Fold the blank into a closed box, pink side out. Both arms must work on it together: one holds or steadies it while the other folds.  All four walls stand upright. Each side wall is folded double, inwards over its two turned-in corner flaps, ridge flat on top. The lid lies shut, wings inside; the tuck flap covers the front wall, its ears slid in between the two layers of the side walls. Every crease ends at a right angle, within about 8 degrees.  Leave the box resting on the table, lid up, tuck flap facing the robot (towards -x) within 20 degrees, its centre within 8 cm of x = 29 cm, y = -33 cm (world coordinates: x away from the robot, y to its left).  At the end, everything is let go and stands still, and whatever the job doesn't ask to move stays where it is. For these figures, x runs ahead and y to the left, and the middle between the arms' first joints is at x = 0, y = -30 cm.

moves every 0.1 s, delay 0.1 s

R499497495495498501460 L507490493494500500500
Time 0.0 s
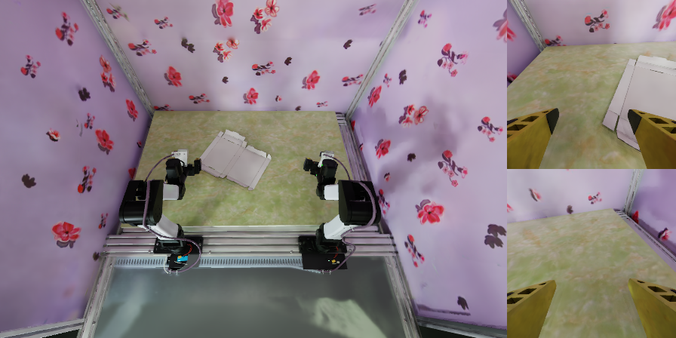C560 R584725392511544589599505485093 L421724392497542591600504502093

R498494491489497503460 L515479485488500500500
R498490489487496503473 L519469482486500500500
R497483489485494505492 L516473489489506503462
R496487484480493506500 L509496490488512506462
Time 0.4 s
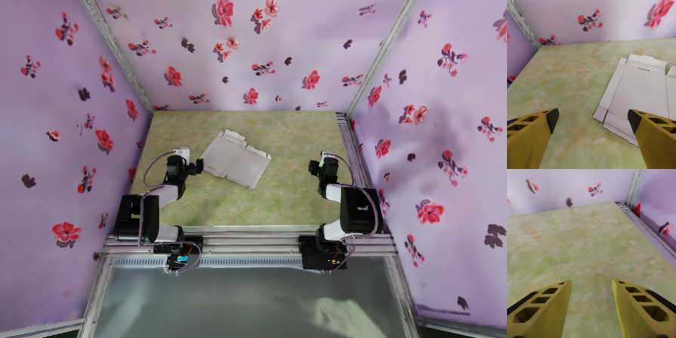C560 R584724389509552585599506486049 L426716389500547588600504498084

R494491477475491506500 L507515488486518508480
R493493473472490506500 L511512490488523509500
R491495470471489506500 L515502495492527509500
R491495467470489507500 L518496499494530508500
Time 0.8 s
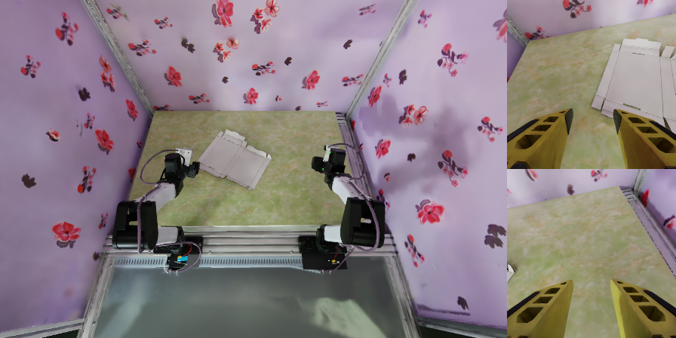C560 R584718386501567574599509490047 L427720385507559581598510484055

R490494465470489507500 L519496499495531508500
R490494464470489507500 L519500497494531508500
R490497463469489508500 L520501495494531508500
R490499461468489508500 L519501494494531508500
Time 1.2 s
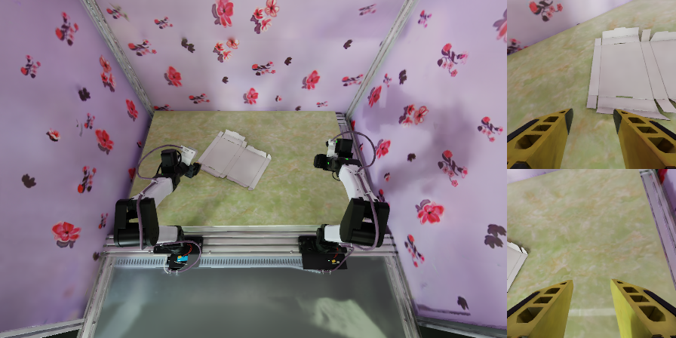C560 R583712381493582556599512495047 L431719385522565573590517459055

R491502467475492507500 L518500494494531508500
R492503474483494505500 L518500493493531507500
R493504480489495504500 L518501492493531507500
R495502487493496503500 L517502490493530506500
